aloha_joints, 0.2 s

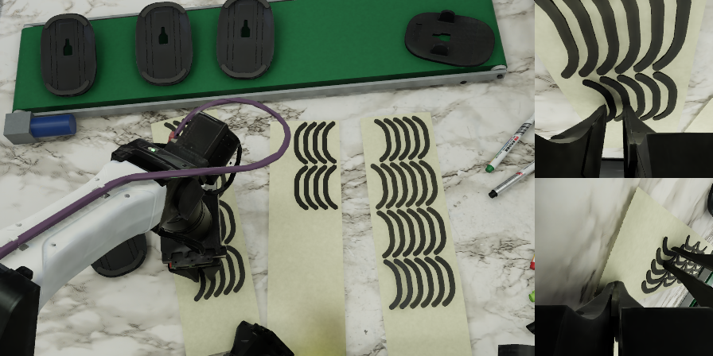R joints 84 109 53 8 16 -65, 129 116 14, 35 60 -72, 49 54 69, 0. L joints -28 96 56 -49 0 -35, 214 174 21, 1 0 -100, 12 -99 0, 16. Camera 4 0 852, 38 10 -92, 4 -99 -9
[-0.483, 1.680, 0.984, -0.854, 0.006, -0.613, 0.18, 1.460, 1.908, 0.923, 0.131, 0.287, -1.126, 0.00]

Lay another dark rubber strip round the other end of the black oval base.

[-0.484, 1.708, 0.957, -0.829, 0.005, -0.623, 0.20, 1.459, 1.917, 0.920, 0.102, 0.266, -1.117, 0.00]
